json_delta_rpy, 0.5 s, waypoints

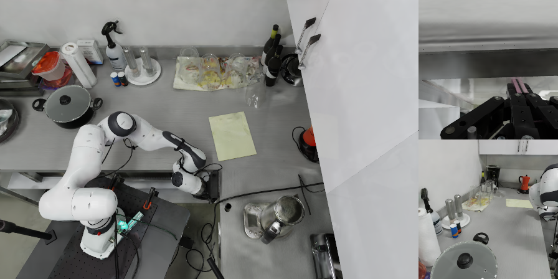R 337 -413 -116, 21 -56 -80, -94 -33 -1, 0. Camera -43 -504 1328, 42 16 -89, 35 -93 0

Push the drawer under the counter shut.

{"arm": {"position": {"x": 7.6, "y": -18.0, "z": -6.4}, "rotation": {"roll": -0.3, "pitch": 0.9, "yaw": 1.7}}}
